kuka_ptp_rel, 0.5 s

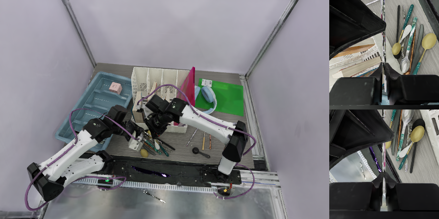R joints 63 100 95 -60 -16 11, 127 61 204, -7 50 -86, 82 -47 -34, 4. L joints -36 46 45 -49 31 85, 156 124 190, 14 -74 -66, -69 40 -60, 5. Camera -185 -2 978, 51 2 -86, 7 -100 2

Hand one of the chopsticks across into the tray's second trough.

R: PTP_REL {A1 0.01, A2 0.05, A3 0.07, A4 -0.03, A5 0.02, A6 0.01}
R: GRIP(0.0)
L: PTP_REL {A1 -0.28, A2 0.12, A3 -0.38, A4 0.96, A5 -0.63, A6 -0.40}
L: GRIP(0.0)
